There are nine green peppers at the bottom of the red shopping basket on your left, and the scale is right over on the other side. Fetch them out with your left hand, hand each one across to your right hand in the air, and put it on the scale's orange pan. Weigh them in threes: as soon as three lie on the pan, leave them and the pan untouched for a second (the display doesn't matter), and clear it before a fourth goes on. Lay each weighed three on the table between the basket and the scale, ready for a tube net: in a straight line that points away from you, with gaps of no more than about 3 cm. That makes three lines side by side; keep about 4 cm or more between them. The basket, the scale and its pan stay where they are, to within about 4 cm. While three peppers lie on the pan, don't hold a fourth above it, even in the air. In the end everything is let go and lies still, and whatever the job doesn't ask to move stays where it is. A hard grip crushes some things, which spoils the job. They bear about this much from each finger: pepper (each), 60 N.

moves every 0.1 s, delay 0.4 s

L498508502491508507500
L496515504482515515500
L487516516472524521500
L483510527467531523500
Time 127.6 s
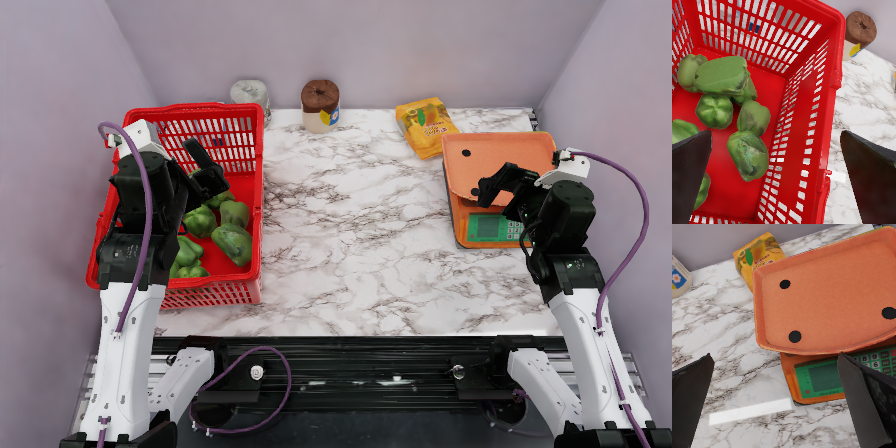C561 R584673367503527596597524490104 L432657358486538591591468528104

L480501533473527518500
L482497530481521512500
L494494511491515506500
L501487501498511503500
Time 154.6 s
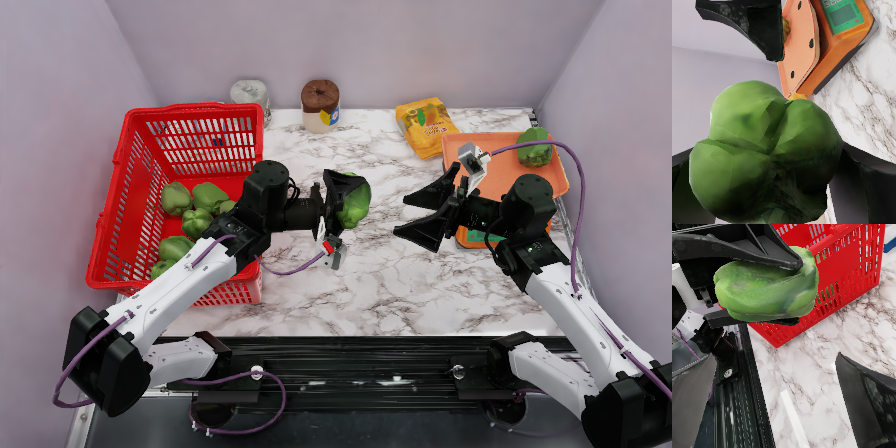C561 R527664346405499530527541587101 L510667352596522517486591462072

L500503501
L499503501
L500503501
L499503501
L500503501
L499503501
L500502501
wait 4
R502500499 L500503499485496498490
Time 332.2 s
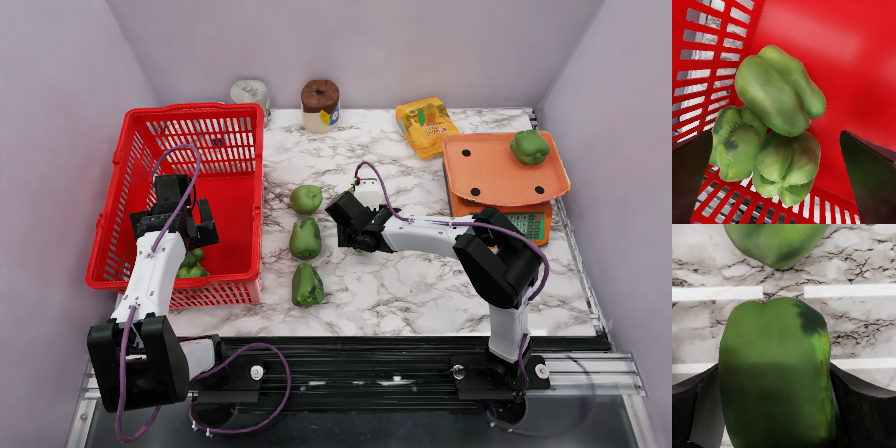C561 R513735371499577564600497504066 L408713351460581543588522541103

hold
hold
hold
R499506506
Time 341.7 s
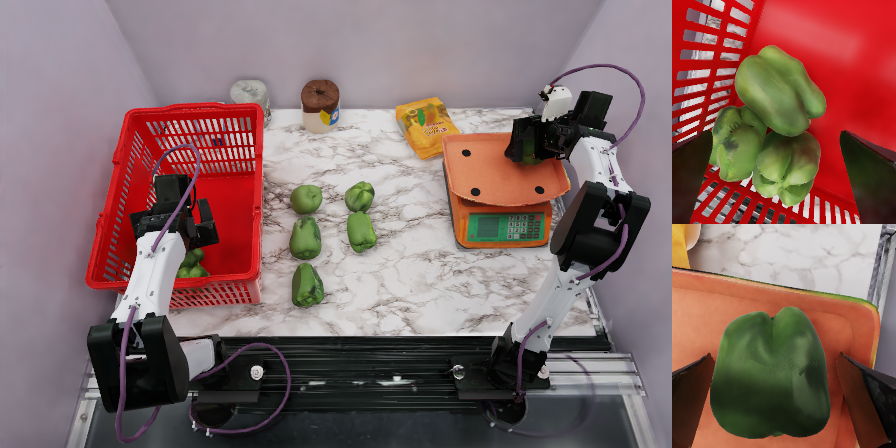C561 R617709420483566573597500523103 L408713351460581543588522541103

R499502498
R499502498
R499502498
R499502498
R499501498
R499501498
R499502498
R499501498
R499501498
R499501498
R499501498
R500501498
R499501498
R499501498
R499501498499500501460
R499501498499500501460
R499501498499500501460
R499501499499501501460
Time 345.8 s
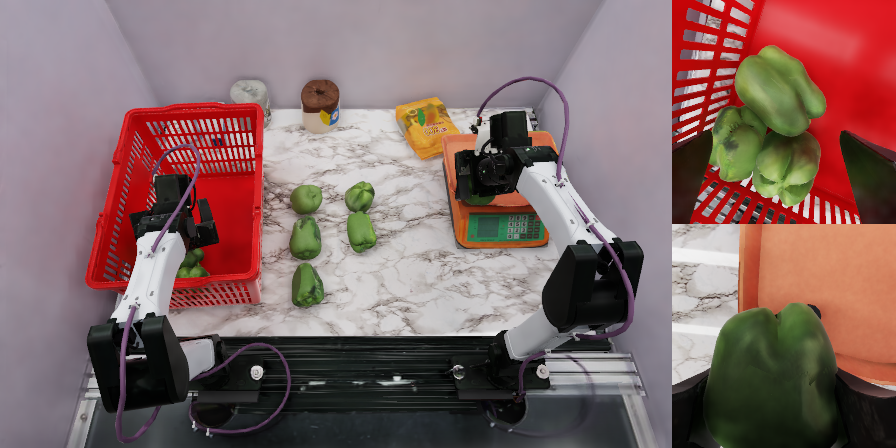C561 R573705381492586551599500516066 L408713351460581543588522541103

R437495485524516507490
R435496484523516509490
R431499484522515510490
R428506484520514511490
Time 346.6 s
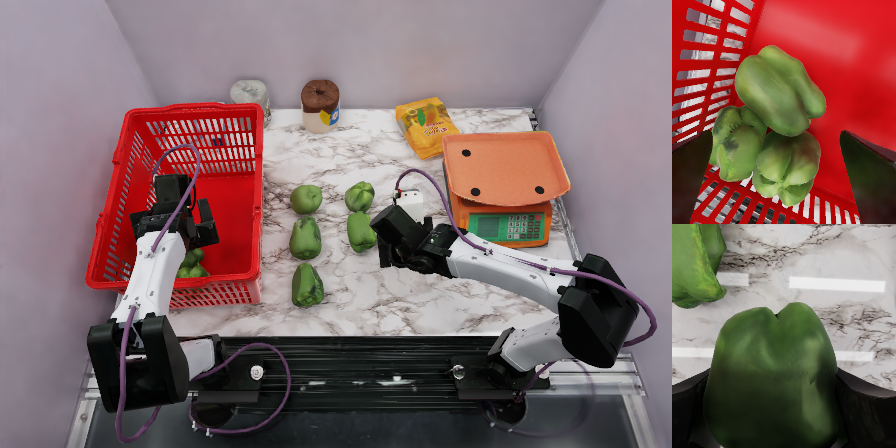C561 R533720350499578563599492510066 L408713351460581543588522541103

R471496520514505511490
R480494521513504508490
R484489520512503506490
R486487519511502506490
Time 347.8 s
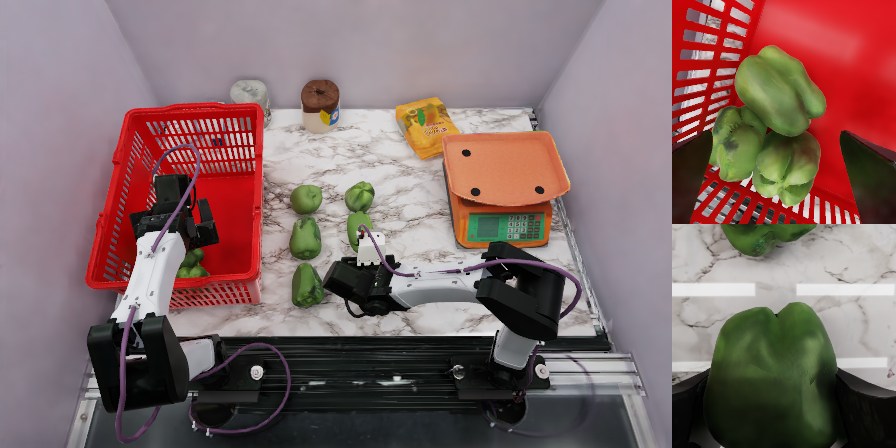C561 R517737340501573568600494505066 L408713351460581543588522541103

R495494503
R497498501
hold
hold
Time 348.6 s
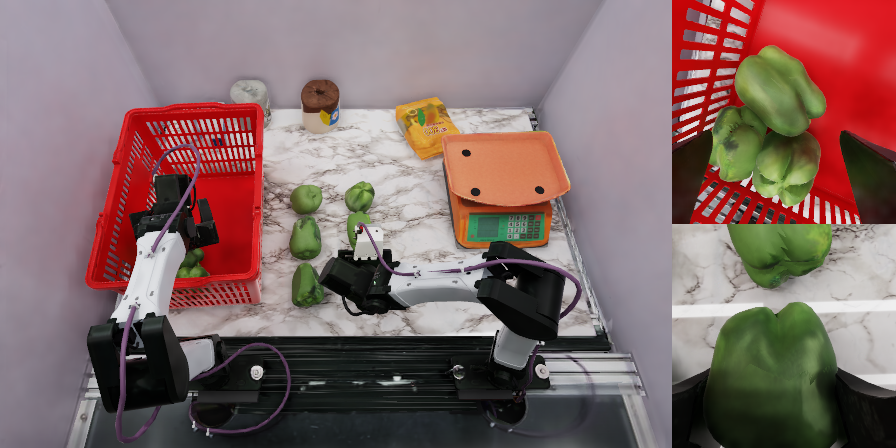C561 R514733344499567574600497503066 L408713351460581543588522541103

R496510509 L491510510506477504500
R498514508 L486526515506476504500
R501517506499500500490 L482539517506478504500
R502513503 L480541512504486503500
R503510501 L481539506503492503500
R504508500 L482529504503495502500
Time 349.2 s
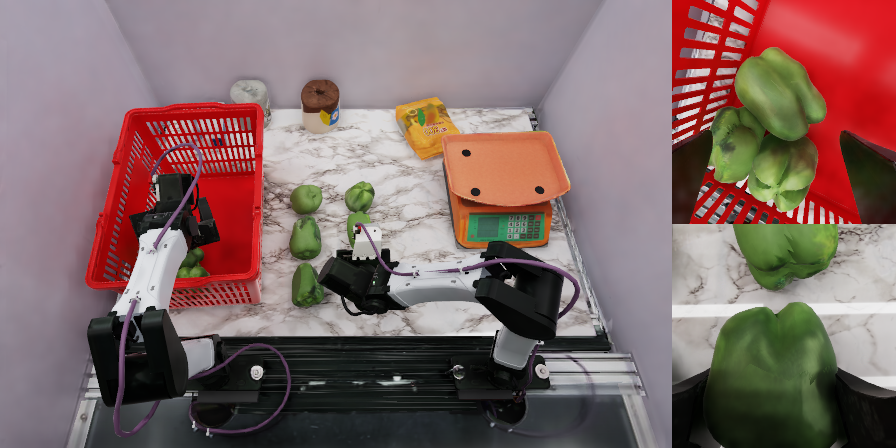C561 R513734345499566575600497505066 L408715352456580540585522548103

R505508499 L485522502503496502500
R506508499498501500514 L488520496499497501500
R506508499498501500512 L492520491497497500500
R506508498498500499521 L495517490496498500500
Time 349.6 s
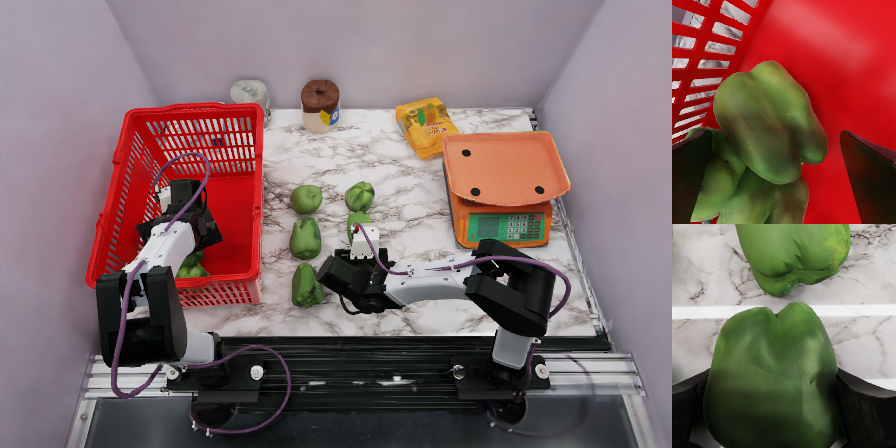C561 R512736347498566575600497505066 L404728355450580535578524558103

R506508497497500499511 L497515489496498499500
R505507496497500498508 L498512488496498499500
R503505497 L499510488496498499500
R502504497 L499510488496498499500
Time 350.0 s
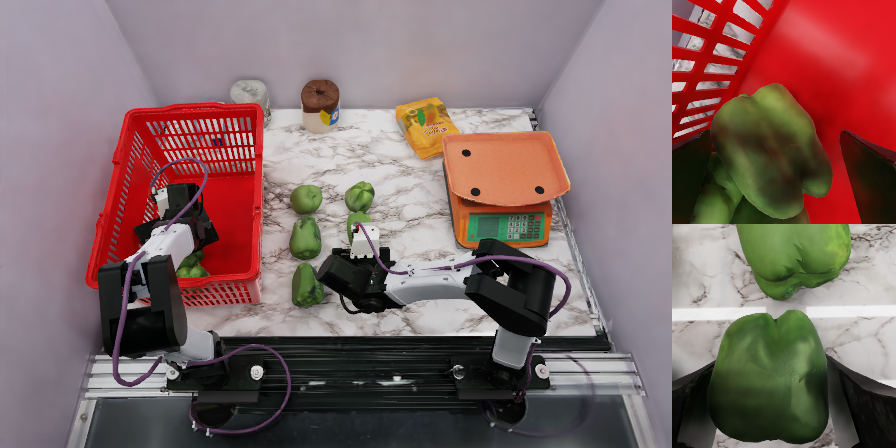C561 R512736347498565576600498504078 L401731357448578536577523560103

R502504497 L499510488496498499500
R502503498 L499510488496498499500
R508496493498501497500 L500509488495499499500
R513490488498502495500 L500509488495499499500
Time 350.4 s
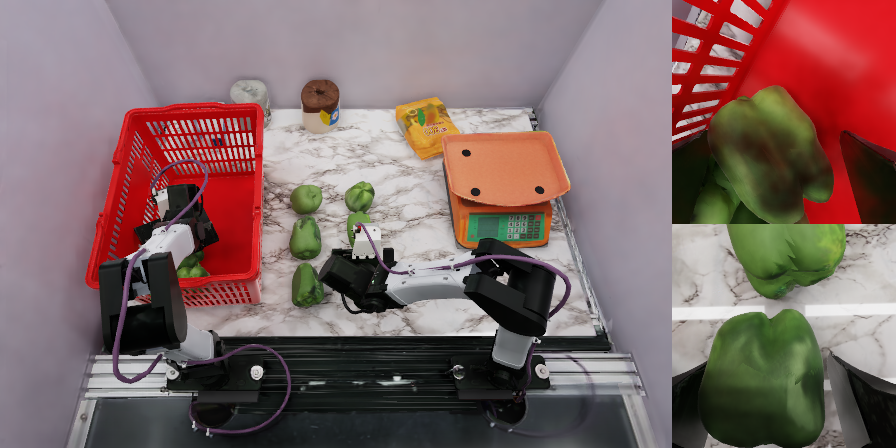C561 R513737347498566575600498504087 L401732357448577536577524560103

R515471480498502494500 L501508488495499499500
R514451475499502495500 L501508488495499499500
R505427471501500498500 L501508488495499499500
R498413471502498501500 L501508488495499499500
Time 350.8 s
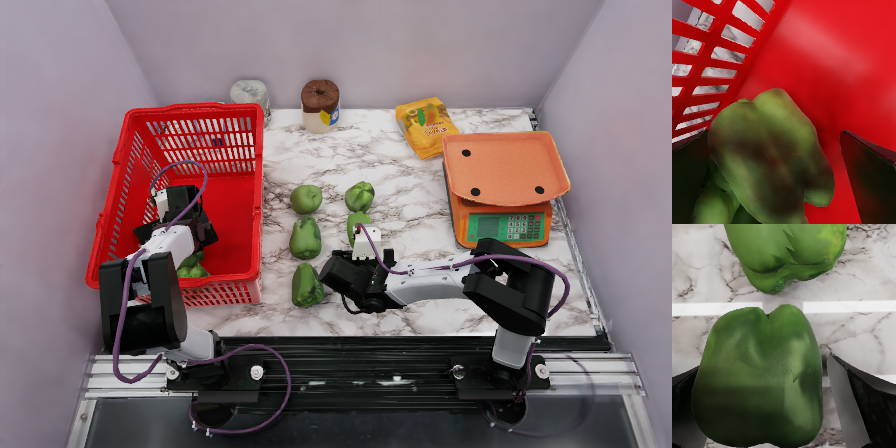C561 R514738346500568574600496504087 L400732357448577537576523560103

R507410483504494507500 L501508488495499498500
R521415493505489510500 L502508488495499498500
R541424507508485513500 L502508488495499498500
R550431515511480514500 L502508488495499498500
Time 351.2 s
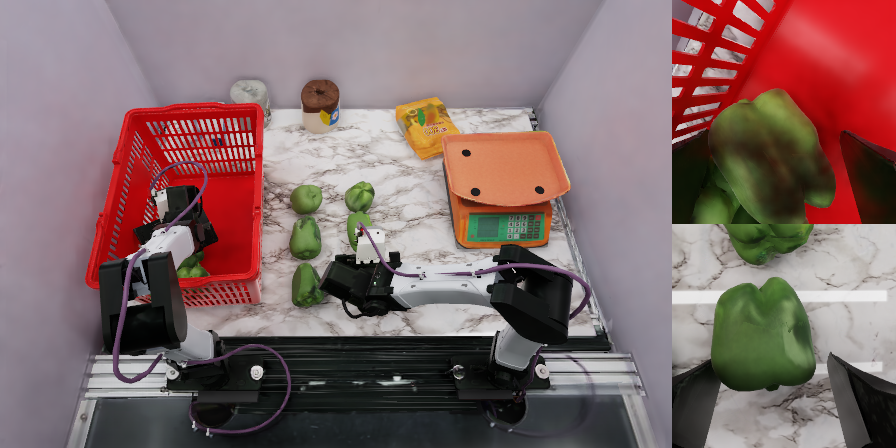C561 R516727338502571571600492505087 L400733357447577537576523560103

R553442520514476513500 L502508488495499498500
R546444521518472514500 L502508488494499498500
R540445522522472514500 L502508488494499498500
R538444523526473513500 L502508488494499498500
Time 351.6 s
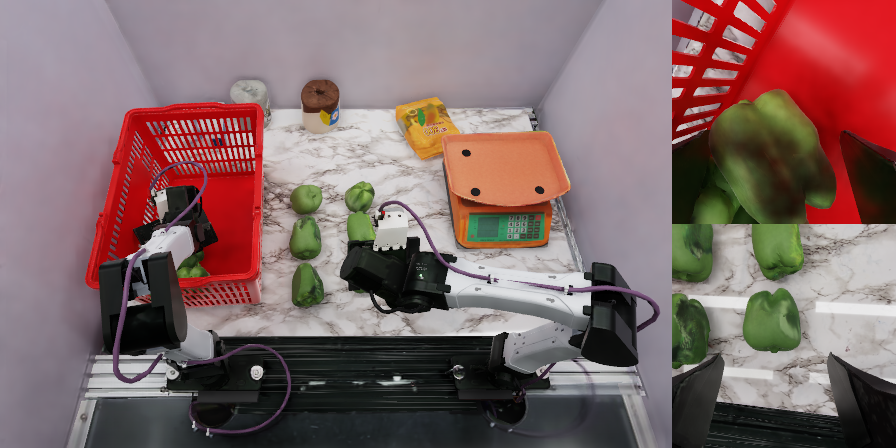C561 R522701336486566574599506513087 L400733357447577537576523560103

R534454523523482509500 L502507488494499498500
R531463521520490506500 L502507488495499498500
R509477512513490503500 L502507488495499498500
R495483504510489502500 L502507488495499498500
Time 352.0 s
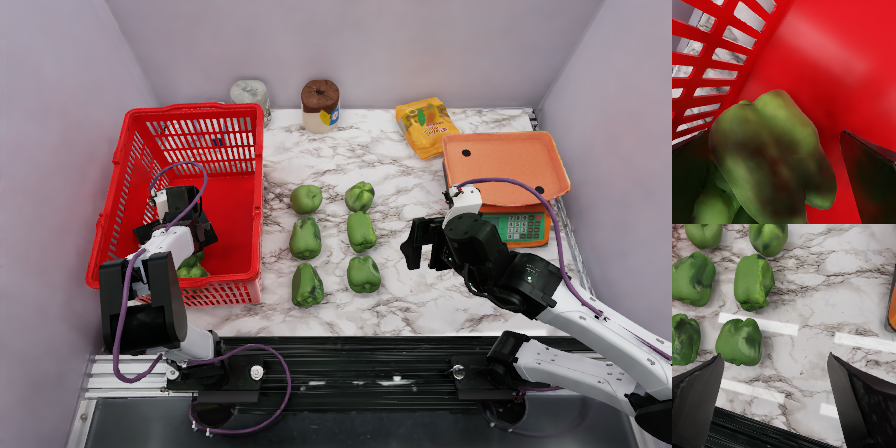C561 R544686344467552579594519527087 L400733357447577537576523560103

R486483500509489502500 L502507488494499498500
R488483501509492502500 L502507488495499498500
R492484503508495502500 L502507488495499498500
R493484503508496502500 L502507488495499498500
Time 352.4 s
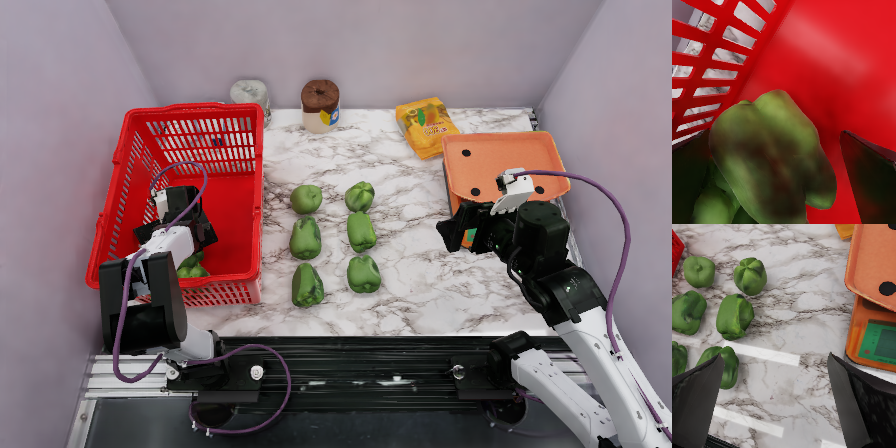C561 R558680351464539585593521530087 L400733357447577537576523560103

R494486503507497502500 L502507488495499498500
R496489502505498501500 L503507488495499498500
R498494501503499501500 L503507488495499498500
R499498500 L502507488494499498500
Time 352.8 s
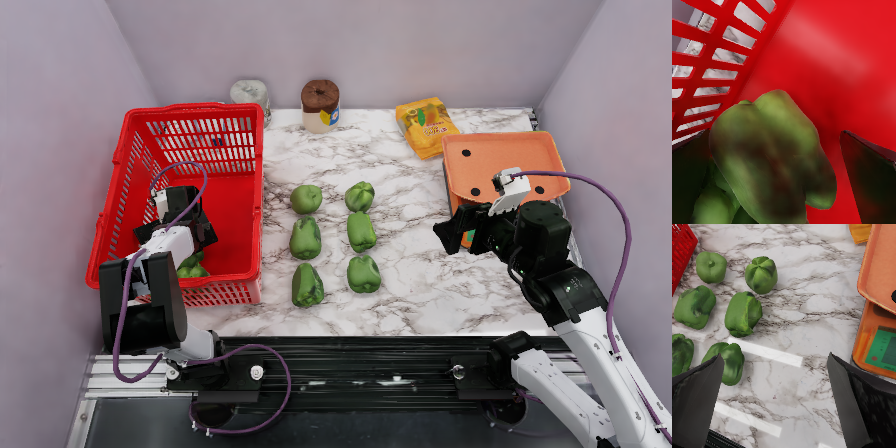C561 R556678350459537583591521536087 L400733357447577537576523560103

L502507488494499498500
L503507488495499498500
R500502500 L502507488495499498500
R500502500 L502507488495499498500
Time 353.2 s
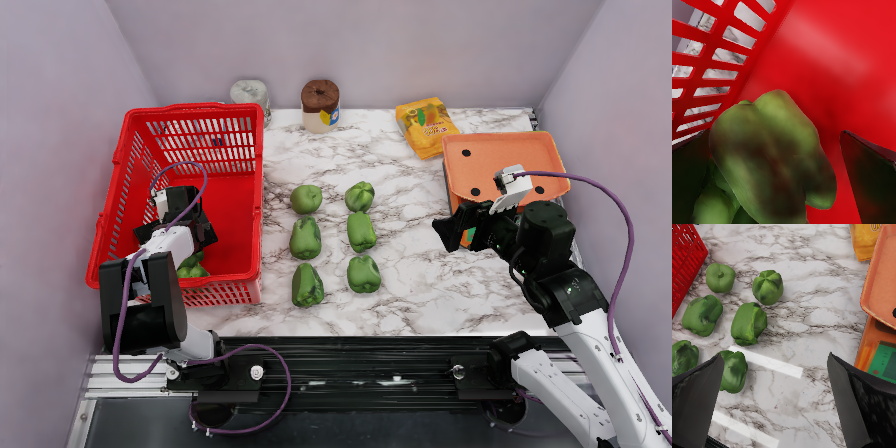C561 R555675351456532584590520539087 L400733357447577537576523560103

R501502500 L503507488494499498500
R501502500 L503507488494499498500
R501502500 L503507488495499498500
R501502500 L502507488495499498500
L502507488495499498500
L503507488495499498500
L503507488495499498500
L502507488494499498500
L502507488495499498500
L503507488495499498500
R499501499499499500500 L503507488495499498460
R497500499500498501500 L502507488495499498460
R496499499500497502500 L503507489495499498460
R496498499500496502500 L505507491496500497460
R495496499501495503517 L507499488494499497460
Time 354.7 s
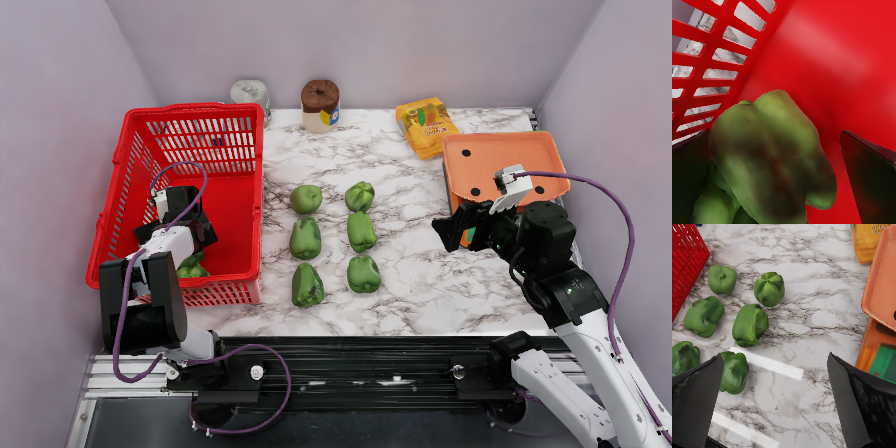C561 R555675351456531584590520540087 L400733357447576537576524561098

R494495499501494504517 L510493484492499497460
R493494499502493504512 L513478488494498497490
R491493499503493505500 L514465494498497497490
R490491499504492505500 L514447519513494496490
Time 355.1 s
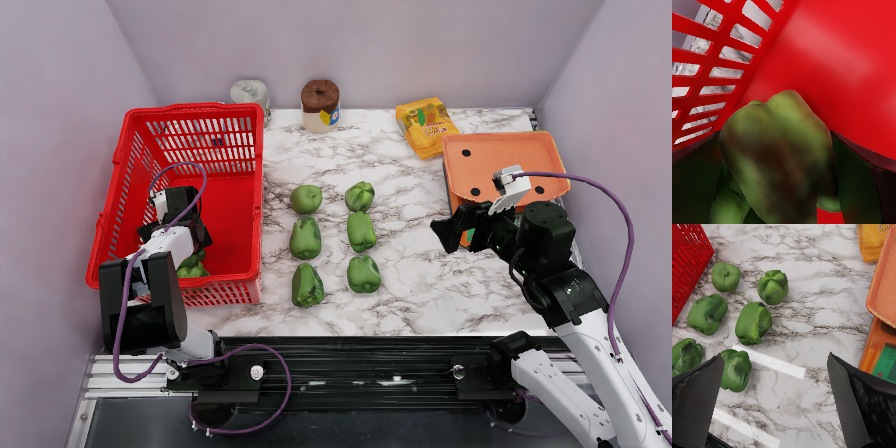C561 R554675350454532583589521542089 L399733356446576536575524561082

R489489499504491506500 L508430546529491497490
R490487499505491507500 L506414571545488495490
R489486499505490507500 L505403589557486494490
R488487498505489507500 L505395597564487492490
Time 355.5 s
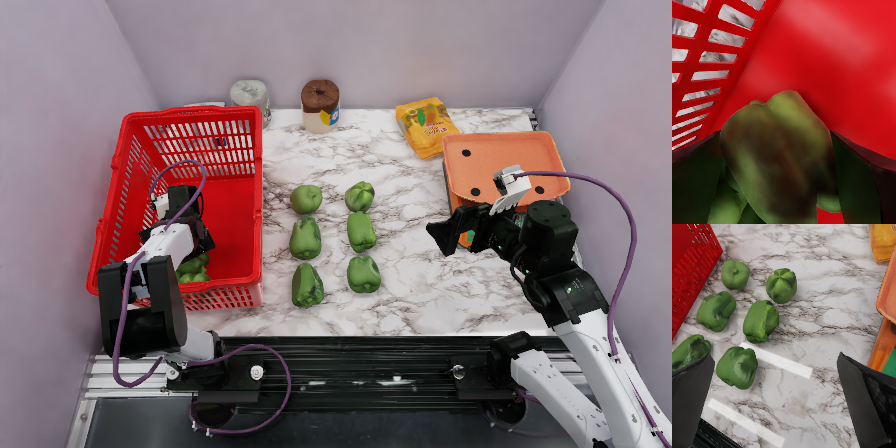C561 R553675350449531580586524546103 L403732351450582528575525562082

R487486497505488508500 L505389602568487490490
R487486497506488508500 L505382603571489489490
R486486497506487508500 L506373604573490488490
R486485497506487508500 L507367602574493486490
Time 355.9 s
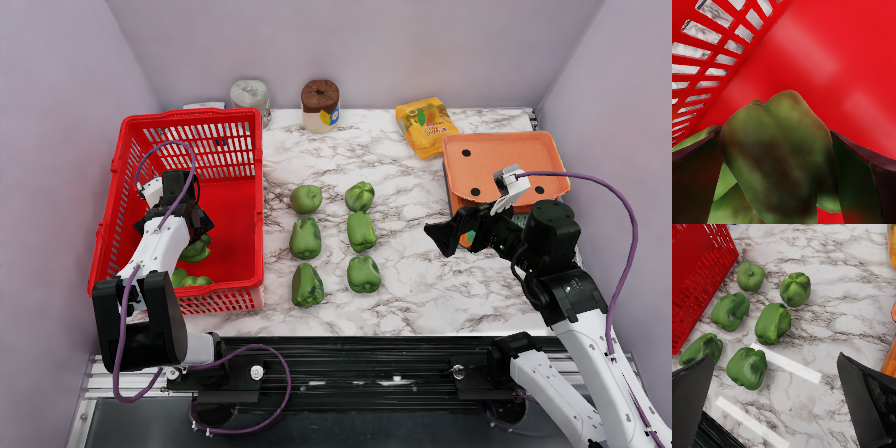C561 R551674350443527577582526551103 L405721357451580536568509573082

R487484497506487508500 L508362599575495485490
R488485497506487508500 L510361595574499484490
R488486496506487508500 L511357590575501483490
R488486496506486508500 L516350584575507484490
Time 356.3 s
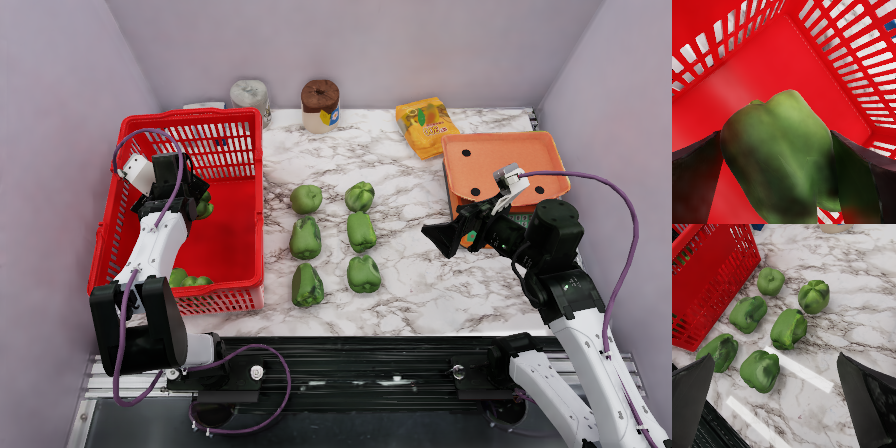C561 R548672349433521572574530560103 L407705379452562563553464576082

R487486496506486507500 L521343577576511486490
R488486496506486507500 L531339566574519491490
R488486496506486506500 L541335556573526496490
R489487496506487506500 L557330540572535509490
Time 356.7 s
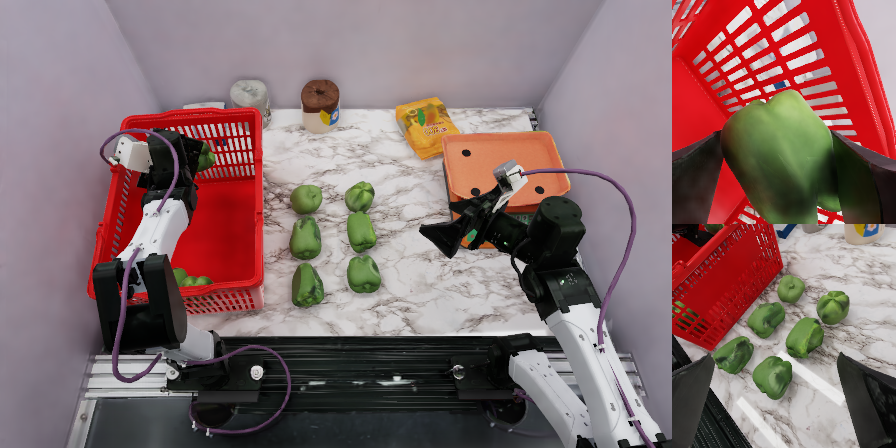C561 R546671349426515566566533567103 L407693398455541579540430559082

R489487496506487506500 L570330521570541521490
R489488496505487505500 L581347490563541536490
R490489496505487505500 L585372465555537548490
R490489496505487504500 L584401443549530556490
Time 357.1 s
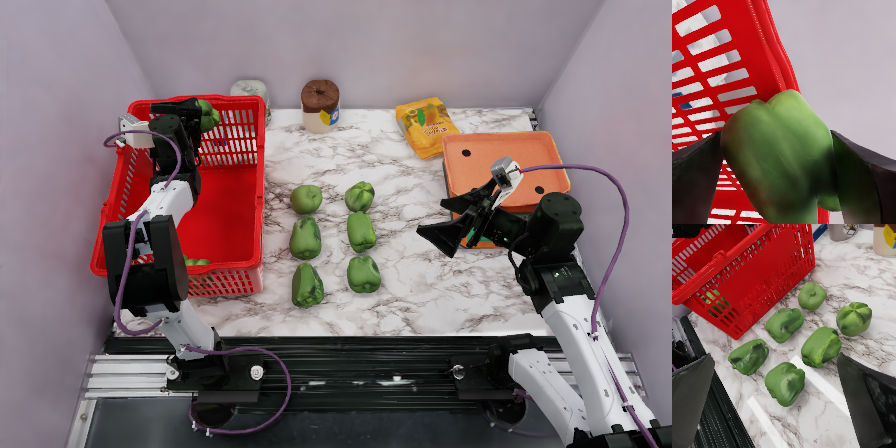C561 R542669348417508556555535576103 L412680423468513594530407523082

R490489496505487504500 L581420431546525559490
R490490496505487504500 L576432420546520559490
R489490497505488503500 L572433415549518558490
R489491498504489503500 L567436414554517556490
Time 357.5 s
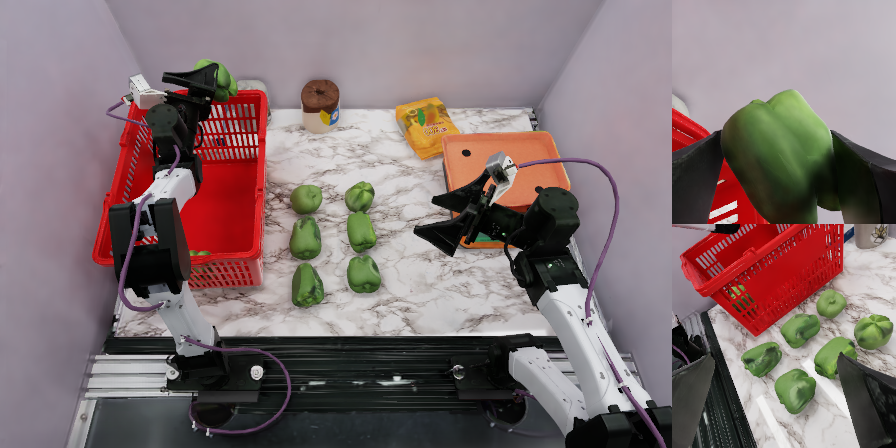C561 R539667348411503546544535583103 L428661429506479598547414479081

R489492498504489502500 L564443416555516554490
R488490497504490502500 L560453420557515552490
R487488497505491502500 L558460423558515549490
R487487498505493502500 L557466426559515547490
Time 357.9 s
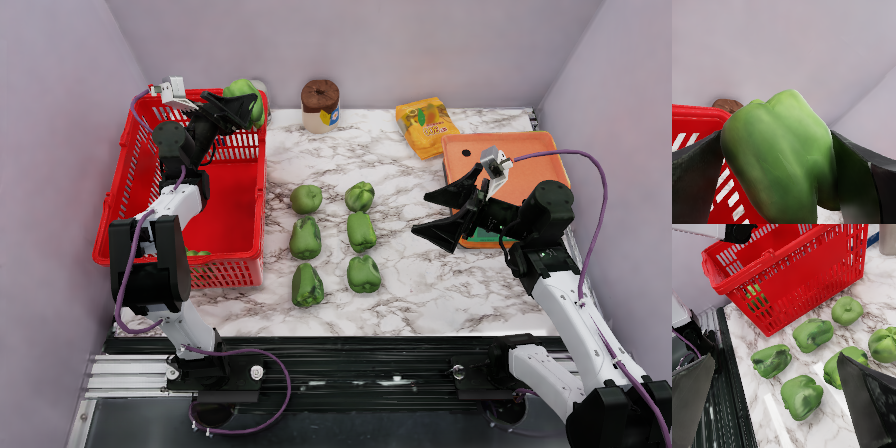C561 R536667349407500536534536587103 L449661412543476587570447452081

R488486499505494502500 L555471429559515544490
R489485501505495501500 L554476432560516541490
R490484502505496501500 L553481435560517539490
R490484502504497501500 L552486439560519537490
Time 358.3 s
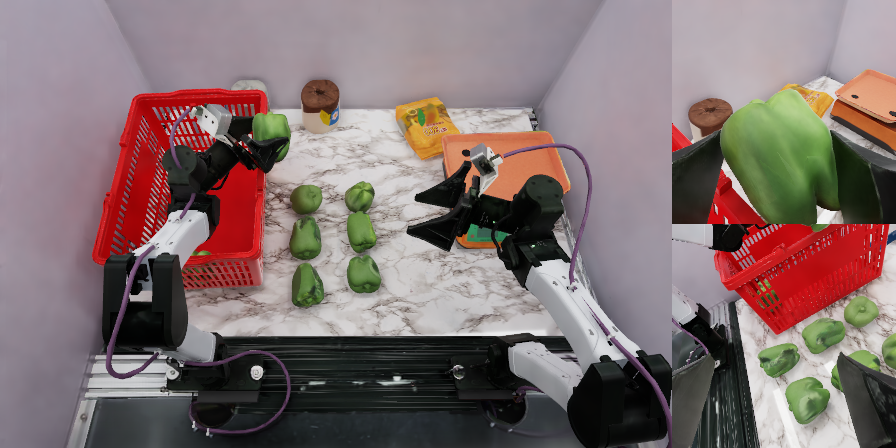C561 R533668349404499528526537589103 L467663391571479567568497427081

R491485501504498501500 L552491441560520535490
R492487501504499501500 L551491444558523532490
R493487502504499501500 L551493446555525530490
R494487504504500501500 L545479460547522522490
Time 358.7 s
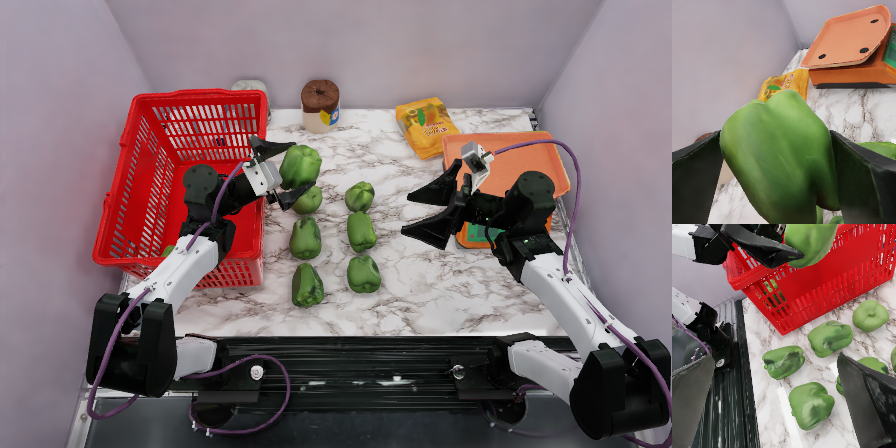C561 R530668349403498524521537590103 L485667371590491543542547423081

R495487505504501501500 L540458474542518512490
R496486504504501501500 L526446492536510502490
R497486504505501501500 L515448502529505497490
R498486504504501501500 L508453506524502494490
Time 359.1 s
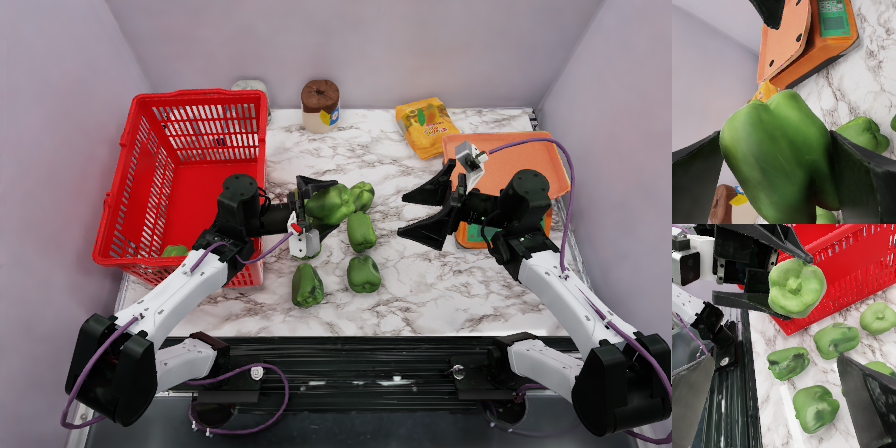C561 R528668348402498521518537591103 L501678352598514516499578437081

R499487504504502501500 L507451507522502492490
R499487504504502501500 L508446507522502490490
R499489503504501501500 L509444507522502489490
R499493502 L508446506521501489490
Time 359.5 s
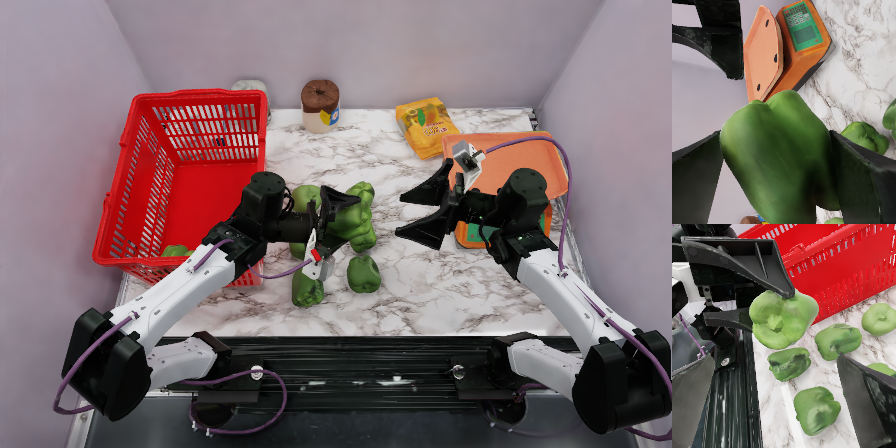C561 R527668348402498520518537591103 L507678346597525506481585450081

R500497501 L507455504517501490490
L505466502513501492490
L502476502509500494490
L501483502506500496490
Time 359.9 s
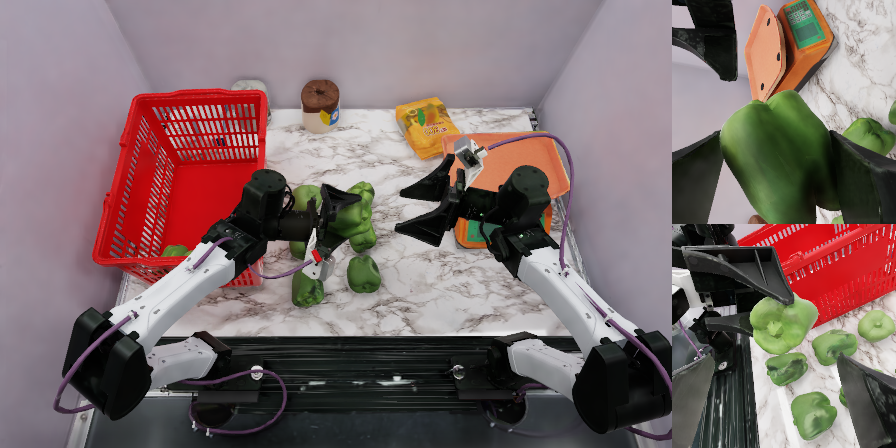C561 R527665349402497521519535592103 L508676347597525507481587455081

L501491501503500498490
L501496500
hold
hold
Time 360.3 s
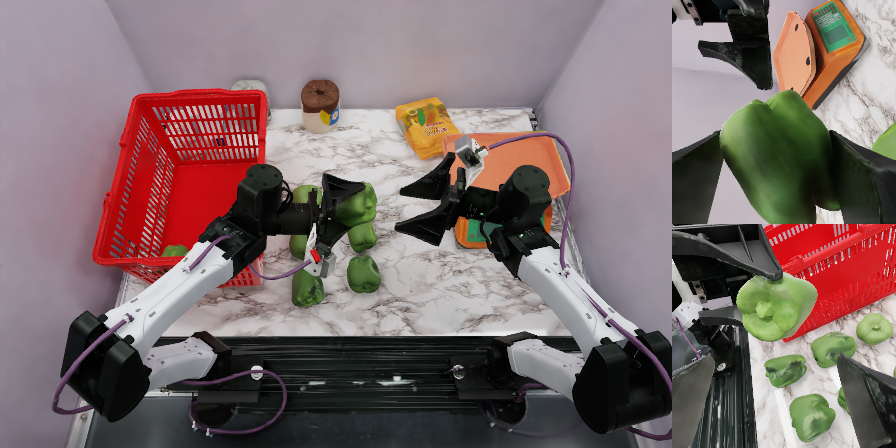C561 R527664349402496521519534592103 L509668348598519508485593465081

L500502500
L499502501
L499502500
L499502500
